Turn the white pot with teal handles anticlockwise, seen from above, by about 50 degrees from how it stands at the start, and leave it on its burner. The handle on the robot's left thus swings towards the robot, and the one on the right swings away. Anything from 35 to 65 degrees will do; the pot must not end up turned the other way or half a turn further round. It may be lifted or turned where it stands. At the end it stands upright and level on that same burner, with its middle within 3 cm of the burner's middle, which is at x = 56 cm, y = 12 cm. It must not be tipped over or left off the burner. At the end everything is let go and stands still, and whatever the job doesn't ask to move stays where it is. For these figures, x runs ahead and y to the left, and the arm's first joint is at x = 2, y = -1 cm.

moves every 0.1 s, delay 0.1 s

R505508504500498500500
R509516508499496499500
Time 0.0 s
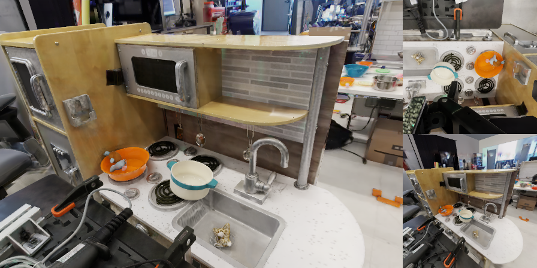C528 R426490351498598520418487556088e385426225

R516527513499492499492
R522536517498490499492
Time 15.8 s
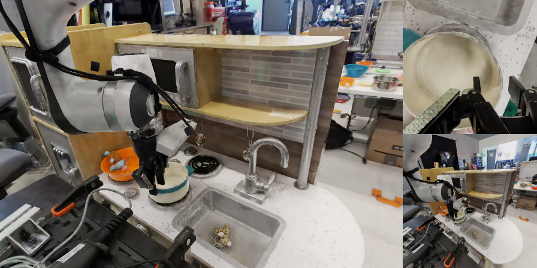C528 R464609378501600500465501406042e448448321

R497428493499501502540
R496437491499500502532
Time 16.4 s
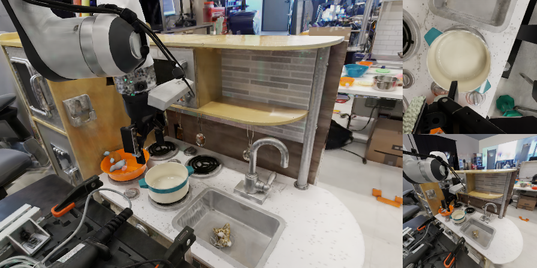C528 R464584378503600500464501407088e443432307

R495501495500500504500
R496501497500500504500
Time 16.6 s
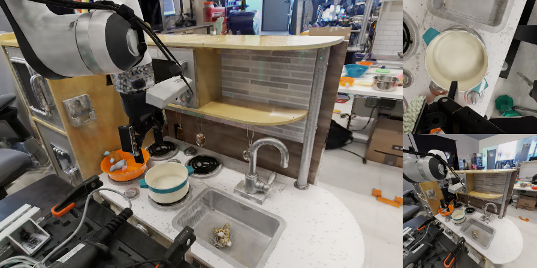C528 R464584377503600500464501407088e442431306

R496500499500500503500
R497500500
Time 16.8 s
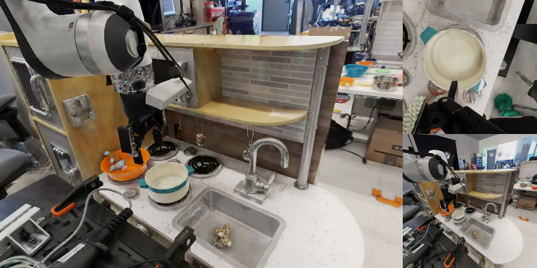C528 R463584377502600500464501407088e442431306

R498500500
hold
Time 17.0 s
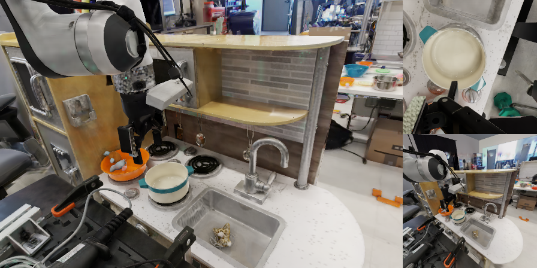C528 R463584377501600500464500407088e443431306

hold
hold
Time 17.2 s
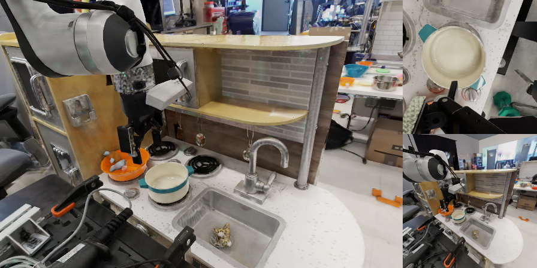C528 R463584377500600500464500407088e443431305

hold
hold
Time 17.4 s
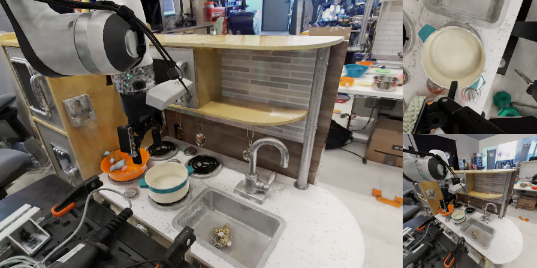C528 R463584377500600500464500407088e443431305

hold
hold
